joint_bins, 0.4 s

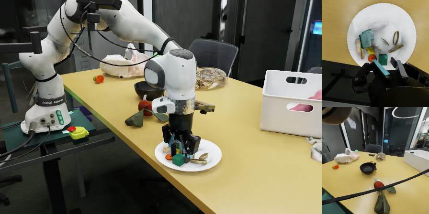R joints -49 44 -27 -85 23 124 83, 249 -674 28, 0 -1 -100, 26 -97 1, 51. Camera -214 -1319 540, 48 79 -39, 85 -52 -1

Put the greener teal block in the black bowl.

128 128 128 128 128 128 128 156
